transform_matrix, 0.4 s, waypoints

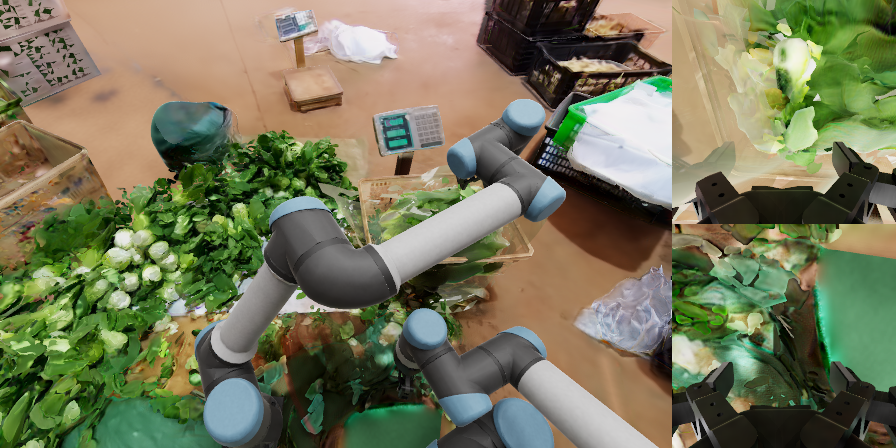R 126 -80 124, 0 0 -100, -99 12 0, 85. L 569 -298 371, 32 -8 -94, -6 99 -11, 85. Camera -110 67 987, 64 4 -77, 6 -100 -1
right matrix: -0.118 -0.993 0.000 0.126 -0.993 0.118 0.004 -0.080 -0.004 0.001 -1.000 0.124; gripper: 0.085
left matrix: -0.945 -0.056 0.321 0.569 -0.087 0.993 -0.084 -0.298 -0.314 -0.108 -0.943 0.371; gripper: 0.085

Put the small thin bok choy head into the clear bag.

right matrix: -0.118 -0.993 0.000 0.126 -0.993 0.118 0.005 -0.080 -0.005 0.001 -1.000 0.124
left matrix: -0.937 -0.274 0.218 0.539 -0.288 0.957 -0.032 -0.149 -0.200 -0.092 -0.975 0.382
